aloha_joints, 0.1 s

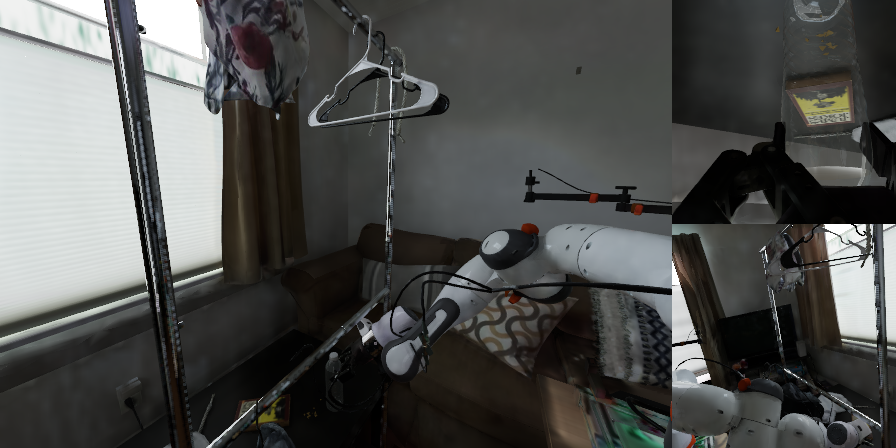R joints -52 91 38 -88 -45 190 -36, 714 -84 157, 63 31 -71, -45 89 -1, 55. Camera 271 507 807, 58 -79 -17, -81 -59 -1
[-0.899, 1.587, 0.662, -1.543, -0.790, 3.318, -0.634, 0.65]

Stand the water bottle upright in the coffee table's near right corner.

[-0.767, 1.620, 0.601, -1.343, -0.627, 3.351, -0.532, 0.18]
